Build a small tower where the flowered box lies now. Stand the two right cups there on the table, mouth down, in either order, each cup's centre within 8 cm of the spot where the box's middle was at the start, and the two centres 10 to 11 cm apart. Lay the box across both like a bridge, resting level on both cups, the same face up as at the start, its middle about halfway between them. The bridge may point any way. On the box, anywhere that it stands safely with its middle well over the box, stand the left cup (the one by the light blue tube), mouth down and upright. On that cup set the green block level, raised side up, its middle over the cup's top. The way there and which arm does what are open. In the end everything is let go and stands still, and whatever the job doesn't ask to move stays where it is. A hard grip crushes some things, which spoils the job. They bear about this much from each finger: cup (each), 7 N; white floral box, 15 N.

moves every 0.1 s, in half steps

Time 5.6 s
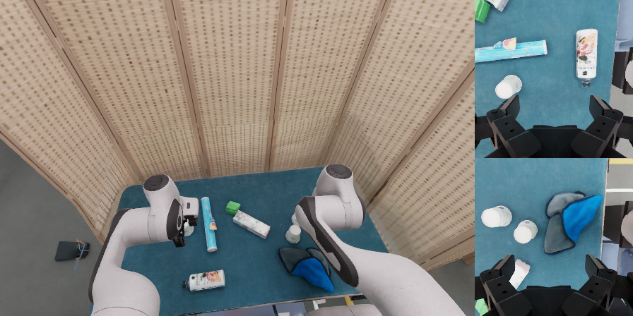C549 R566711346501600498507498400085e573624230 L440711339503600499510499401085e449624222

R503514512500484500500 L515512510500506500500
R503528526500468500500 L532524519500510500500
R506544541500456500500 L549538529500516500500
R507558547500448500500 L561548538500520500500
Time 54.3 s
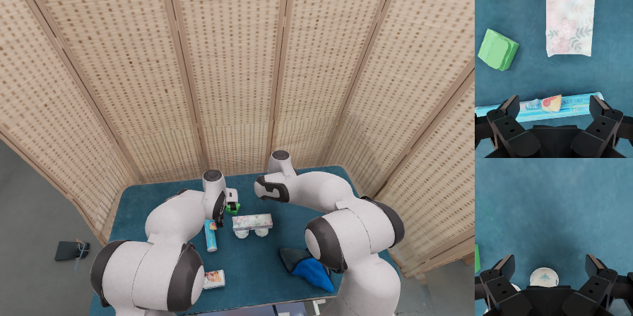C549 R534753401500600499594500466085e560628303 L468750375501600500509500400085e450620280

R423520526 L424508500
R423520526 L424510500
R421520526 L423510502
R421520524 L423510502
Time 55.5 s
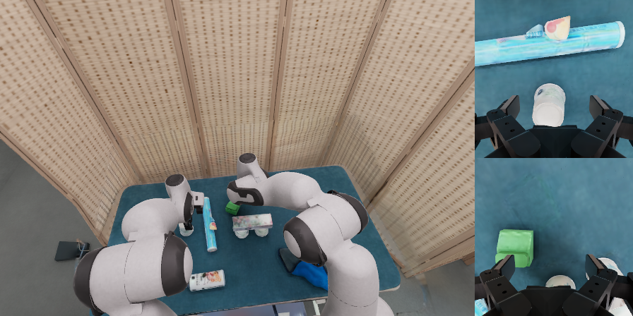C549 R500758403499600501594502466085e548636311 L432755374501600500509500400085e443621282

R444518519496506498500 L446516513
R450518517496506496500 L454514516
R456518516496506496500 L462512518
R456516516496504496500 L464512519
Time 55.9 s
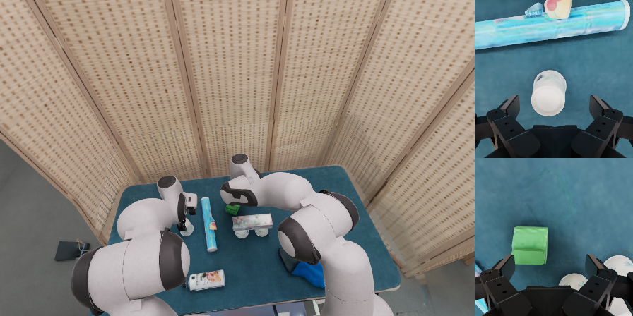C549 R492759404499600502594502466085e545639313 L425757374501600500509500400085e442621283

R462514514496504498500 L468512519
R467516513496504498500 L478510518
R473516513496506498500 L486510517
R475516512496506496500 L492508517
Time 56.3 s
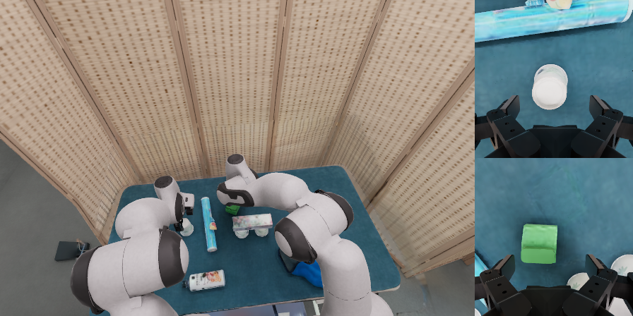C549 R488760405498600502594502466085e543640314 L423757374501600500509500400085e441622284

R475516512496504496500 L494508516
R475516510496504496500 L494506516
R475516510496504498500 L494506516
R481514510496504498500 L495506514
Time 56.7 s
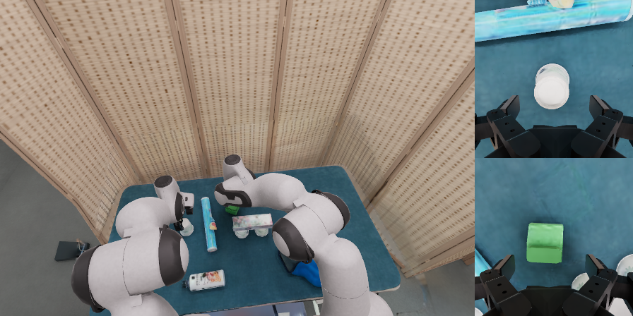C549 R485761405499600502594502466085e542642315 L422757375501600501509500400085e441622285

R487512511496506498500 L497506510
R491510509496506496500 L499504506
R493510509496506496500
R493508507496504496500 L504498498
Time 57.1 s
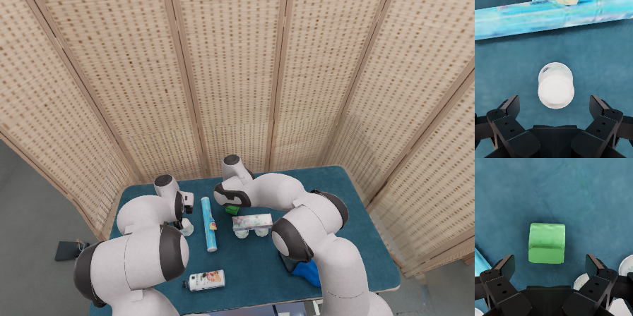C549 R485762405499600501594502465085e541643316 L421759377501600500509500400085e440623287

R493508507496504498500 L504496496
R493508507 L502496496
R495506506 L502496496
R498504504 L500496496
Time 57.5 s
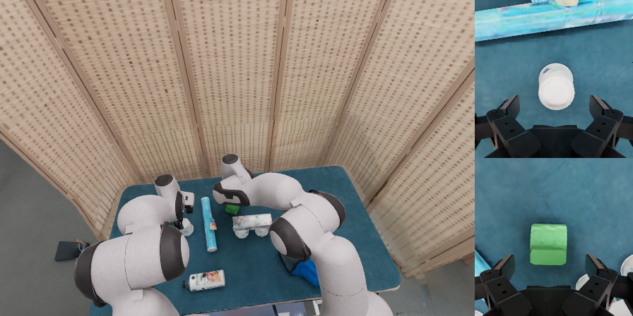C549 R484763406500600500593500464085e541644317 L422759377500600500508500400085e441623287

L500496496
L500496496
L500496496
L502496496
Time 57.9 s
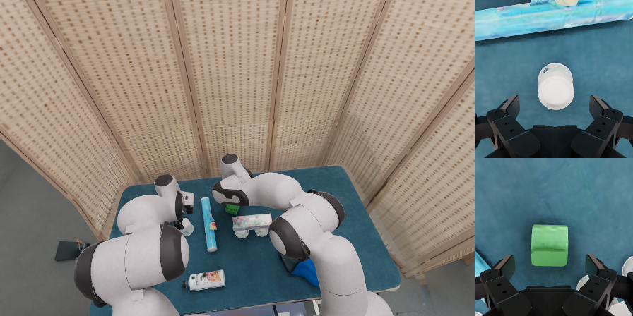C549 R484763406500600500593500464085e540645317 L422759376501600500508500400085e441623287

L502496496
L502496498
hold
hold
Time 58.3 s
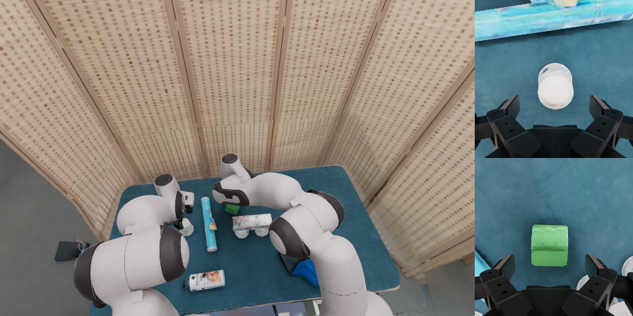C549 R484763406500600500593500464085e540645317 L422758376501600500508500400085e441622286

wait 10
R502500496
hold
hold
hold
